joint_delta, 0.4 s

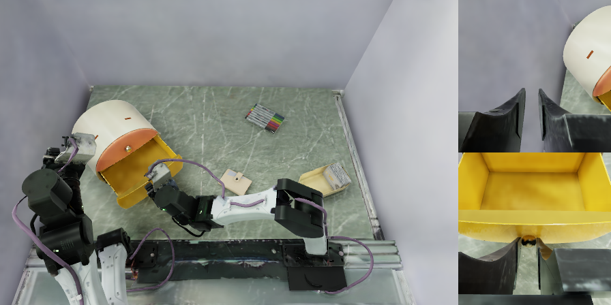R joints 80 111 72 18 35 12, 184 203 143, 70 64 -30, 68 -74 1, 20. L joints 20 24 59 -40 -5 40, 159 402 365, 90 42 -9, 27 -72 -64, 18. Camera -180 10 948, 52 -4 -85, -1 -100 4

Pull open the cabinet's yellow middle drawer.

R502486488494500500480 L500500500500500500501
